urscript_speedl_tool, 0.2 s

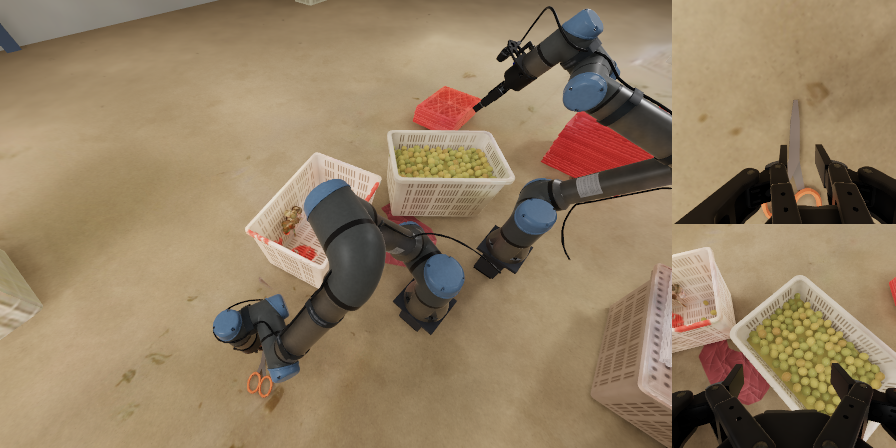R 501 494 887, -38 86 34, 69 2 73, 88. L -269 1038 216, 7 100 1, 100 -7 6, 30. Camera 1096, 0 80 60, 100 0 0

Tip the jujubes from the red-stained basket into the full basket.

speedl(in_tool([-0.096, 0.191, -0.059, 0.00, 0.00, 0.00]), a=5) # right
rq_move(0) # right
speedl(in_tool([0.126, 0.039, -0.215, 0.02, 0.02, -0.55]), a=5) # left
rq_move(148) # left
